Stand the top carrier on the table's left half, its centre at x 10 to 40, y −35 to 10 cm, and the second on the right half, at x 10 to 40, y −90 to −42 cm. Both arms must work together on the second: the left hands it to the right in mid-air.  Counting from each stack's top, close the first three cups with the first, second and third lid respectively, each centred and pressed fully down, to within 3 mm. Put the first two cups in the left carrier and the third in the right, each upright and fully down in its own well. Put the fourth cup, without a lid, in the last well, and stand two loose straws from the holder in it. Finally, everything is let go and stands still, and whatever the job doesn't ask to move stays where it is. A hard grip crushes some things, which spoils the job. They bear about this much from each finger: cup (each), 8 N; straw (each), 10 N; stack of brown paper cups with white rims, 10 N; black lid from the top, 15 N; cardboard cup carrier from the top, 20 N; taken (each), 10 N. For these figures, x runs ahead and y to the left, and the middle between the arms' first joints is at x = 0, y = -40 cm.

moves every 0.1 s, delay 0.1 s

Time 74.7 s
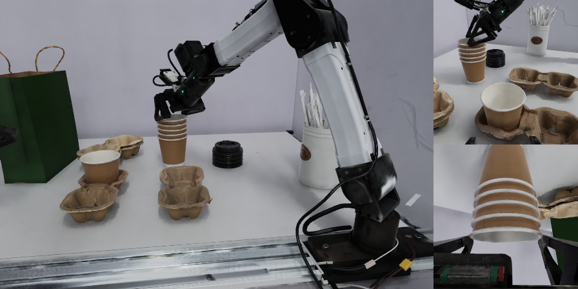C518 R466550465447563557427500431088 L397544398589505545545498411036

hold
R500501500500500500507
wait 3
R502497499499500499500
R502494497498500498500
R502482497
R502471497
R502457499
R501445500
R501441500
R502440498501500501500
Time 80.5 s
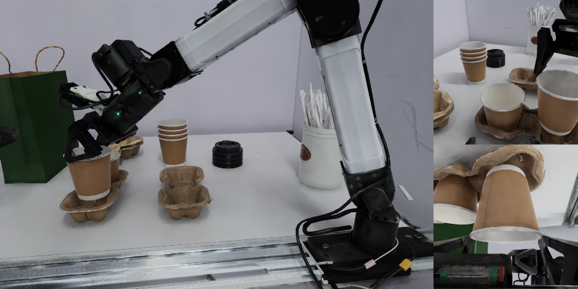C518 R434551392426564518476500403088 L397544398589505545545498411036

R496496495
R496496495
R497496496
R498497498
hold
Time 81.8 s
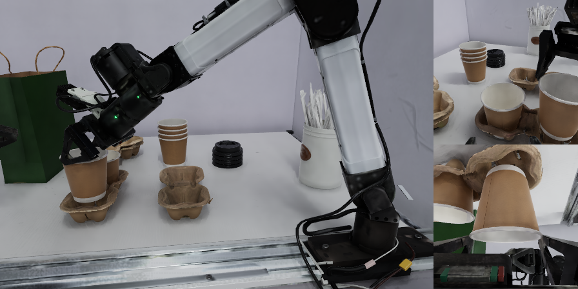C518 R433553391424563518477500403088 L397544398589505545545498411036

R499516502
R498510502
R498507502
R499509502
R500511502
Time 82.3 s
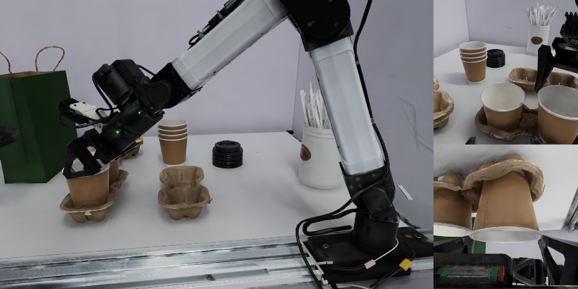C518 R433559390425563518477500403088 L397544398589505545545498411036

R500510502
R500509502
R500507502
R500505502
R501505502
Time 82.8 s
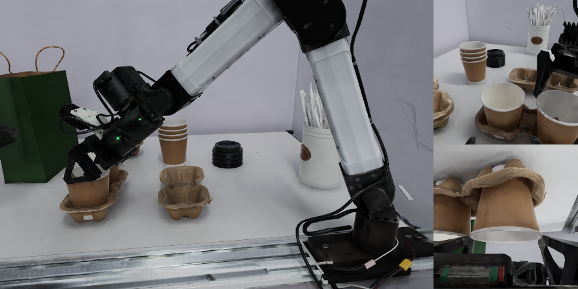C518 R433562390424563518477500403088 L397544398589505545545498411036

R501504501
R501504502
R501504502
R501504502
R501504501
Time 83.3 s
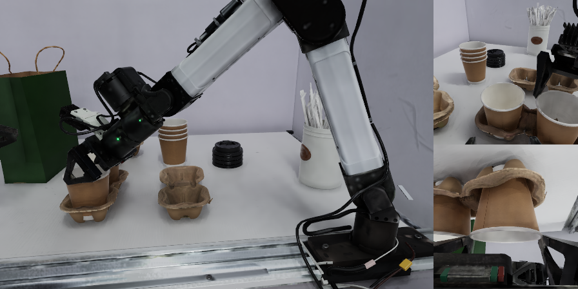C518 R433562391424562518477500403088 L397544398589505545545498411036

R501503501
hold
hold
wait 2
R500500500500499500514
hold
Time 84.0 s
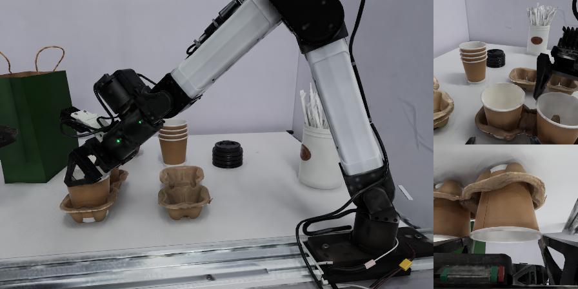C518 R433563390425563518477500403088 L397544398589505545545498411036

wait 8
R500494500500500501500
R499488500501500502500
R499473500501500504500
R499459500502500507500
R503451505501502506500
R507443510501503506500
R515450521501506505500
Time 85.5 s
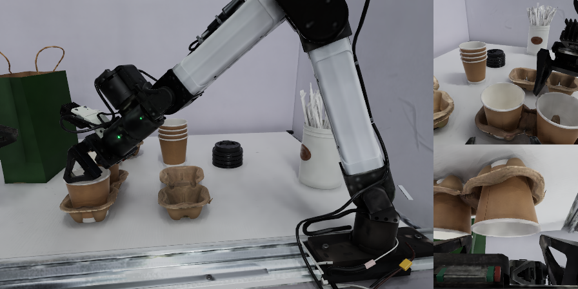C518 R434559391424562519477501403091 L397544398589505545545498411036

R523460531501509504500
R527472533500510502500
R531482533499511500500
R533488532499511499500
R535490533499512499500
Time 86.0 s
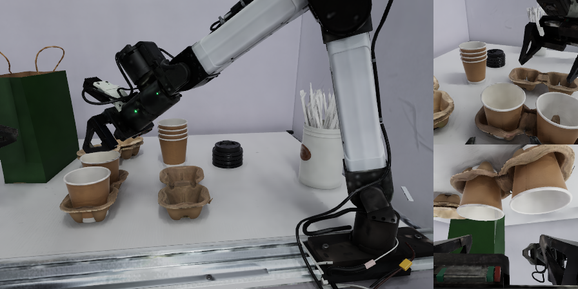C518 R441550402424559527467501406091 L397544398589505545545498411036

R527489524499509500500
R528487525499510501500
R528486527499510501500
R533487531499512501500
R526486524499510501500
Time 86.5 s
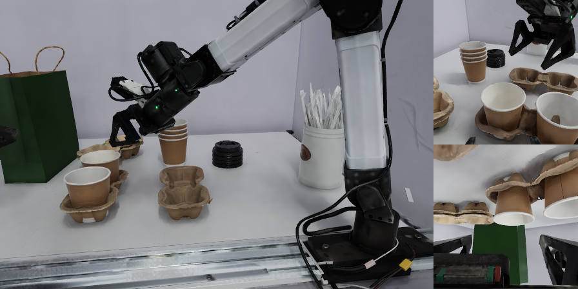C518 R451551414429561534457501410091 L397544398589505545545498411036

R528487526499510501500
R528488527499511501500
R533489530499512500500
R527489523499509500500
R528488526499510501500
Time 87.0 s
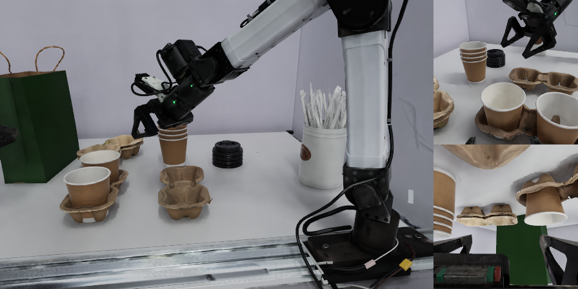C518 R461550426434562543446501416091 L397544398589505545545498411036

R529488525499510501500
R532489529499511500500
R526489521499509500500
R526490524500510500500
R524490524500509501500
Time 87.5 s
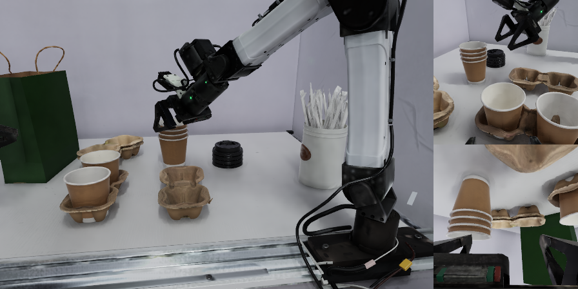C518 R472550438441563550436501423091 L397544398589505545545498411036

R523489525500509501500
R519489520500507501500
R511494518500506501500
R503498514500503501500
R497501512
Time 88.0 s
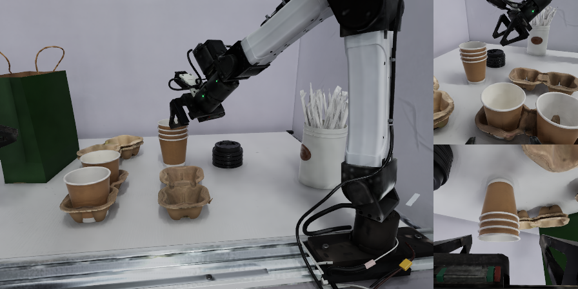C518 R480551446446564555429501430091 L397544398589505545545498411036

R496502513
R494497513502502503500
R494492514503502504500
R493490513503502504500
R493491513503501503500
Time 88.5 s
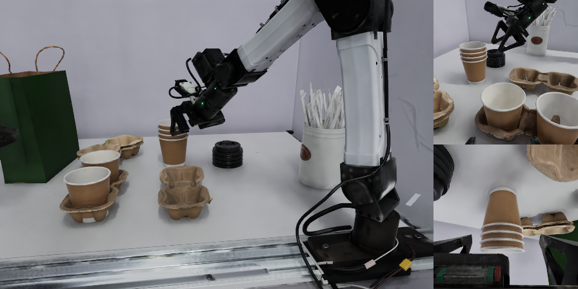C518 R480556448448566555428501431091 L397544398589505545545498411036

R493491513503501503500
R494489512503501503500
R495487509503501503500
R495486508503501503500
R494485507503501503500
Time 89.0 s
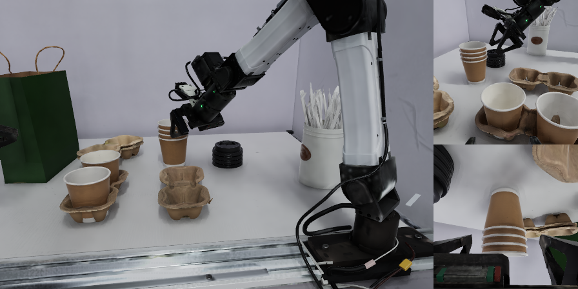C518 R479558450449566555427501431091 L397544398589505545545498411036

R494485507503501503500
R495486507503501503500
R496488506502501503500
R498493503
R499498501
